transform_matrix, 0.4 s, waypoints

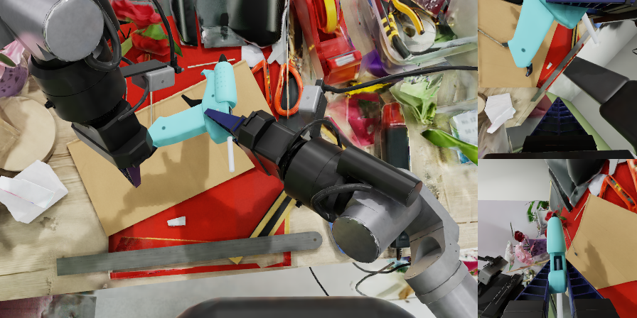R 377 36 122, 59 70 -41, -27 -31 -91, 26. L 281 140 172, -49 -25 -84, -52 -69 51, 0. Camera 170 4 1009, 16 0 -99, -1 -100 0
right matrix: 0.766 -0.266 0.586 0.377 -0.643 -0.312 0.699 0.036 -0.003 -0.912 -0.410 0.122; gripper: 0.026
left matrix: 0.702 -0.521 -0.486 0.281 -0.682 -0.688 -0.248 0.140 -0.205 0.505 -0.838 0.172; gripper: 0.000

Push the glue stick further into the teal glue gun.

right matrix: 0.766 -0.266 0.585 0.377 -0.643 -0.313 0.699 0.036 -0.003 -0.912 -0.411 0.122; gripper: 0.006
left matrix: 0.940 -0.060 -0.335 0.276 -0.248 -0.794 -0.554 0.078 -0.232 0.604 -0.762 0.183
